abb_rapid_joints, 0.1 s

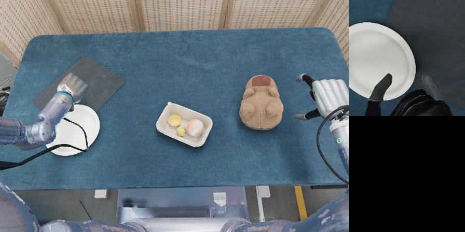R joints 25 -70 -6 -101 -69 92 -23, 381 -345 217, 42 45 -79, 89 -4 45, 94, tips -9 71 141, -15 154 147, -23 84 87, -35 87 69, -52 89 61. L joints -48 -76 0 -78 35 46 70, 461 387 71, -10 2 -100, 98 -19 -10, 53, tips 30 92 123, 48 137 139, 41 86 80, 48 89 59, 62 90 47. Camera 12 7 844, 45 2 -89, 0 -100 -2
T_ROB_R: MoveAbsJ [25.3,-69.7,-6.2,-101.1,-69.5,92.3,-22.9], vmax, fine, tool0;
T_ROB_R: g_MoveTo 93.8;
T_ROB_R: Set_thumb [-8.6,70.8,140.6];
T_ROB_R: Set_index [-15.0,153.6,147.5];
T_ROB_R: Set_middle [-22.6,84.1,86.5];
T_ROB_R: Set_ring [-35.1,86.7,69.3];
T_ROB_R: Set_little [-51.9,89.4,60.6];
T_ROB_L: MoveAbsJ [-48.1,-75.6,0.4,-78.3,35.0,45.7,70.2], vmax, fine, tool0;
T_ROB_L: g_MoveTo 53.5;
T_ROB_L: Set_thumb [29.8,92.4,122.9];
T_ROB_L: Set_index [48.4,136.7,139.0];
T_ROB_L: Set_middle [41.1,85.8,79.6];
T_ROB_L: Set_ring [47.9,89.4,58.9];
T_ROB_L: Set_little [62.2,89.7,46.9];

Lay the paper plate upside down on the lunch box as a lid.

T_ROB_R: g_MoveTo 99.7;
T_ROB_R: Set_thumb [-8.5,71.2,140.4];
T_ROB_R: Set_index [-15.1,153.2,147.5];
T_ROB_L: MoveAbsJ [-47.5,-77.4,0.6,-76.7,35.6,46.3,70.0], vmax, fine, tool0;
T_ROB_L: g_MoveTo 50.5;
T_ROB_L: Set_little [62.1,89.7,46.8];
